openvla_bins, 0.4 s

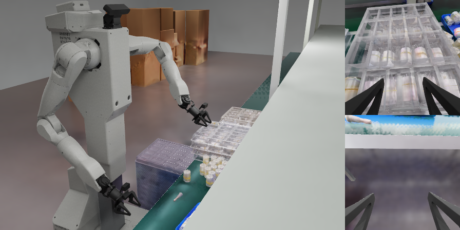R -197 479 1625, 82 52 -26, -46 30 -84, 90. L 232 56 2086, 73 66 -20, -52 34 -78, 63. Base. Camera 955, 0 -94 -34

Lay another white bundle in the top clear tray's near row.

128 128 128 128 128 128 253 119 136 93 140 127 143 181 128 128 128
